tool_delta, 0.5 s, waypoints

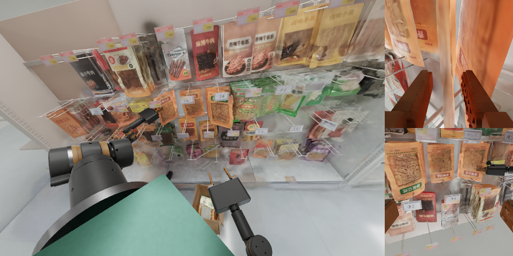R 31 556 340, -26 -5 96, -96 1 -26, 72. L -310 453 845, 73 -9 67, -68 0 74, 20. Base. Head 49 43. Camera 1356, -10 62 78, 99 16 0

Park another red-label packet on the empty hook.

R500500500500500500500 L499501480500500501501 B500500500 E500500
